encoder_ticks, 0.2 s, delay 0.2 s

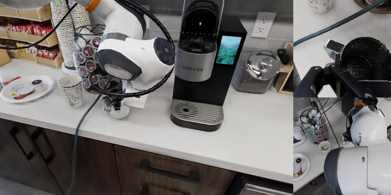R joints -23 40 -23 -97 58 108 42, 552 -311 72, 30 57 -77, 89 -46 1, 70. Camera 68 -577 490, 77 23 -60, 30 -96 0
1782,2502,1788,943,2704,3278,2521,70

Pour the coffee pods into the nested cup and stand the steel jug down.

1772,2528,1790,958,2720,3291,2528,30
